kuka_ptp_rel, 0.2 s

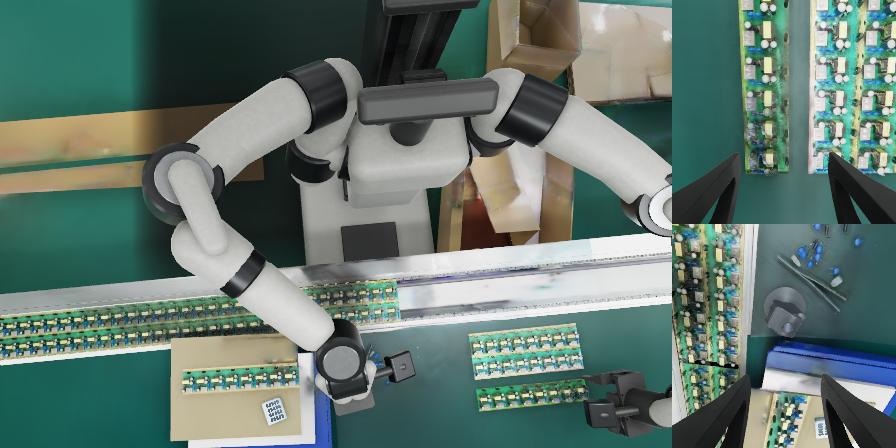R joints -112 51 -95 -110 30 34 -68, 418 -132 153, -1 0 -100, 99 14 -1, 45. L joints -88 48 -97 -49 37 -18 -74, 523 349 88, 0 -30 -95, -100 0 0, 55. Torso joints 394. Base. Camera 270 -138 919, -16 2 -99, 9 100 0

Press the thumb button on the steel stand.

END
